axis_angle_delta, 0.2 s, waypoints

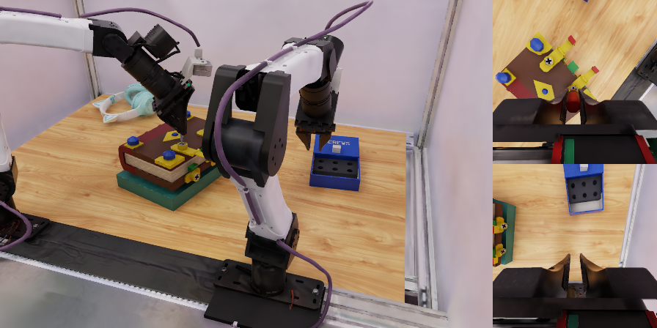R 261 -333 185, 58 -1 -82, 0 -100 1, 20. L 253 -30 183, 33 -55 -77, -85 -53 2, 21. Camera -556 -440 623, 81 26 -52, 30 -95 0

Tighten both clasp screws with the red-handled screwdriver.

right position: 0.0 0.0 0.0; gripper: 2.1
left position: 0.6 -0.3 -1.0; rotation: 0.07 -0.01 -1.00 15.6; gripper: 0.0
